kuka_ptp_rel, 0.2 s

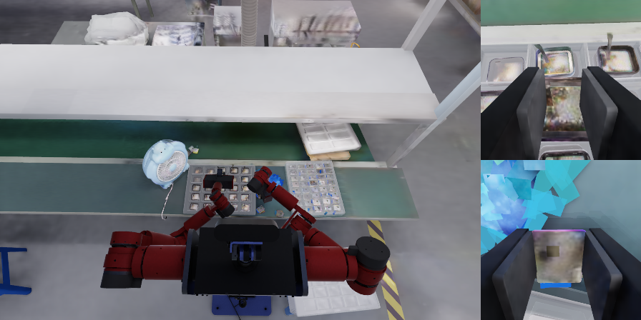R joints 147 -123 48 38 21 -98 -59, 403 -101 22, -1 0 -100, -94 -35 1, 28. L joints -94 -115 146 -87 46 82 -50, 492 124 79, 70 -2 -71, -3 -100 0, 22. Camera -99 12 1324, 48 0 -88, 1 -100 0

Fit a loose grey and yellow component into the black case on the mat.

R: PTP_REL {A1 0.96, A2 0.08, A3 0.49, A4 2.28, A5 0.57, A6 -2.82, A7 0.60}
R: GRIP(21.2)
L: PTP_REL {A1 0.01, A2 -0.02, A3 -0.01, A4 -0.03, A5 -0.02, A6 0.07, A7 0.01}
L: GRIP(28.7)
